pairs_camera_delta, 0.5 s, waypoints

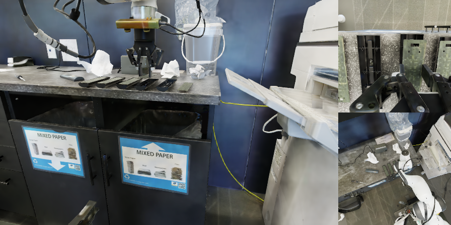R -88 -142 710, -2 96 29, -98 -8 20, 36. Camera 149, 1 -94 -33

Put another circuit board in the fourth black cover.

position x=-1 y=+18 z=+3 rotation rx=+0.1 ry=+0.2 rz=+0.0 grip=-36
